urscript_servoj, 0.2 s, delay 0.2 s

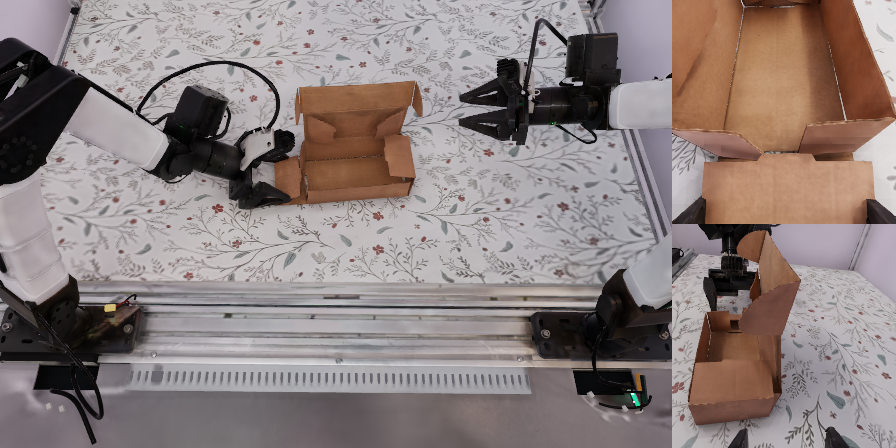R joints 6 100 48 5 -69 -55, 333 -203 139, 14 96 -26, 98 -10 16, 41. L joints -32 112 42 21 41 36, 273 96 19, 7 -82 -57, -100 -9 0, 80. Camera -179 13 750, 45 -1 -90, 1 -100 2
servoj([0.1090, 1.7485, 0.8311, 0.0821, -1.2109, -0.9522]) # right
rq_move(144) # right
servoj([-0.5591, 1.9598, 0.7412, 0.3597, 0.7128, 0.6254]) # left
rq_move(38) # left

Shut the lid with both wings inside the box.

servoj([0.0868, 1.9586, 1.0197, -0.2866, -1.4074, -1.4268]) # right
rq_move(141) # right
rq_move(66) # left
